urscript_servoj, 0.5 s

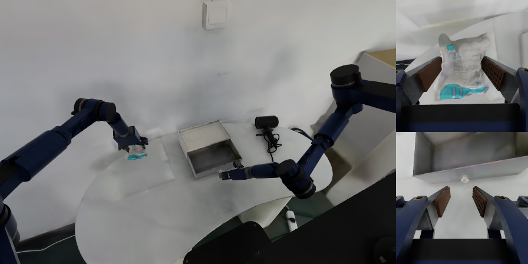R joints -24 74 -112 -157 -79 -54, 369 -59 58, 56 20 -81, -4 -96 -27, 40. L joints 5 54 -55 81 -59 158, 646 267 96, 29 -11 -95, -21 -98 5, 66. Camera 18 237 799, 62 -29 -73, -42 -91 0
servoj([-0.4260, 1.2867, -1.9603, -2.7398, -1.3870, -0.9476]) # right
rq_move(120) # right
servoj([0.0832, 0.9482, -0.9659, 1.4150, -1.0225, 2.7598]) # left
rq_move(33) # left

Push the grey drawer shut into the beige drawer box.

servoj([-0.4408, 1.2776, -1.8829, -2.7475, -1.3119, -0.9816]) # right
rq_move(114) # right
servoj([0.1322, 0.9795, -0.9316, 1.4283, -0.9786, 2.7722]) # left
rq_move(50) # left
